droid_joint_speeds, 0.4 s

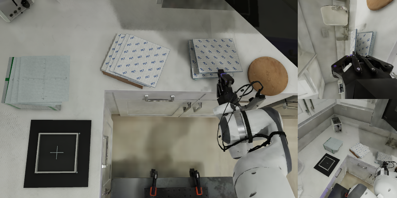R joints -20 4 0 -138 145 140 110, 620 -163 96, 97 3 -25, -25 -1 -97, 5. Camera 299 193 990, 23 -7 -97, -2 -100 6

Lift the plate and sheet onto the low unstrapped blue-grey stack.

[0.00, 0.03, 0.00, -0.01, 0.01, -0.03, -0.02, 1.00]
